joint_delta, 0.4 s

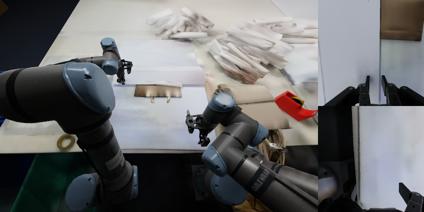R joints -50 -57 -145 -74 95 -50, 226 -236 99, -14 0 -99, 99 -2 -14, 88. L joints -82 -120 -93 -57 90 99, 657 239 54, 0 0 -100, -100 2 0, 29. Camera 74 -7 751, 47 -2 -88, -3 -100 1

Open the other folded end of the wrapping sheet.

L500495497506500499501
